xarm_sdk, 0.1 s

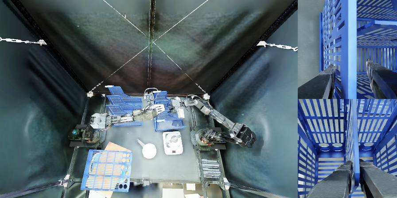R 143 -143 270, -7 72 -69, 99 12 3, 2. L 164 -40 277, 56 -15 -81, 16 -94 28, 29. Camera -185 17 1139, 44 -1 -90, 2 -100 2
right.set_servo_cartesian([142.9, -142.9, 270.2, 177.3, -46.0, 99.1])
right.set_gripper_position(28)
left.set_servo_cartesian([164.5, -39.6, 277.0, 160.7, -30.4, 19.7])
left.set_gripper_position(355)

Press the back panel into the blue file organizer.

right.set_servo_cartesian([137.2, -139.0, 266.3, 179.1, -45.5, 98.6])
right.set_gripper_position(0)
left.set_servo_cartesian([167.0, -52.9, 283.7, 153.5, -30.1, 22.9])
left.set_gripper_position(366)
